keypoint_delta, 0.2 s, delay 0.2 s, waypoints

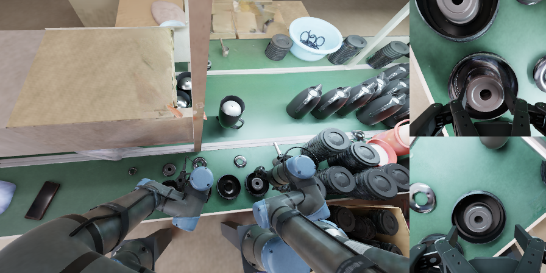R 331 808 123, 0 100 -1, 78 0 -63, 87. L 18 847 94, -1 100 0, 15 0 99, 62. Camera 896, 5 91 40, 100 -5 0

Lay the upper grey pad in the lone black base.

R513476501504500499497500505 L500518499496500466506500533
